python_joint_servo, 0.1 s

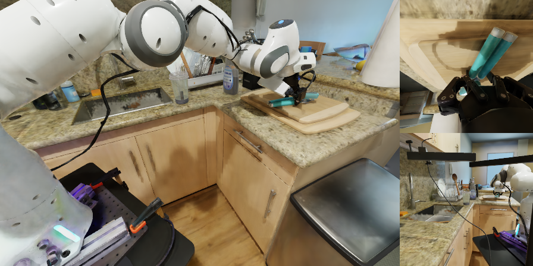R joints -16 66 -12 -50 17 146 2, 848 -341 208, 47 -18 -86, 50 86 9, 56. Camera 49 -433 513, 66 52 -55, 59 -81 -6
arm.servo_j([-0.272, 1.152, -0.210, -0.879, 0.296, 2.540, 0.027])
arm.gripper.move(0.056)

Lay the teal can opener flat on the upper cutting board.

arm.servo_j([-0.268, 1.148, -0.216, -0.887, 0.286, 2.541, 0.033])
arm.gripper.move(0.016)
